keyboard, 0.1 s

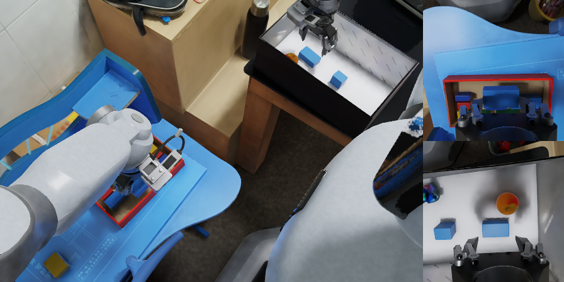R 268 857 656, 13 98 12, -67 0 75, 69. L -167 884 294, -8 99 8, -66 1 -75, 63. Camera 912, 0 91 41, 100 0 0

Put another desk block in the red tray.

L> x7
